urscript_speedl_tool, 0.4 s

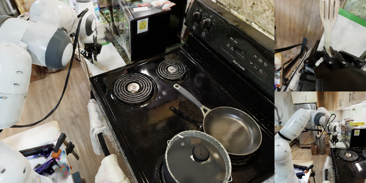R -259 767 902, -4 100 -4, 69 5 73, 24. Camera 790, 0 76 65, 100 0 0

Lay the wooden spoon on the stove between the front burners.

speedl(in_tool([-0.045, -0.017, -0.164, 0.00, 0.00, 0.00]), a=5)
rq_move(254)
